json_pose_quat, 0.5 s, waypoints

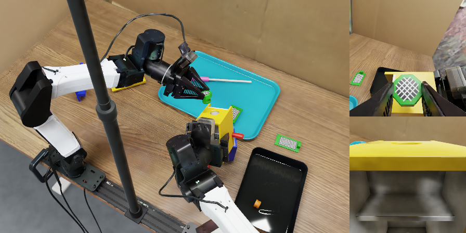R 233 -117 226, 95 4 -32, 14 -95 29, 70. L 276 -49 330, 4 -99 -13, -94 -8 32, 31. Camera -259 -285 1067, 48 29 -83, 51 -86 -1
{"right": {"position": [0.233, -0.117, 0.226], "rotation": [0.078, 0.799, 0.141, 0.580], "gripper": 0.070}, "left": {"position": [0.276, -0.049, 0.330], "rotation": [0.529, 0.619, -0.427, 0.394], "gripper": 0.031}}

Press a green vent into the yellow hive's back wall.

{"right": {"position": [0.236, -0.109, 0.231], "rotation": [0.103, 0.778, 0.183, 0.592], "gripper": 0.029}, "left": {"gripper": 0.000}}
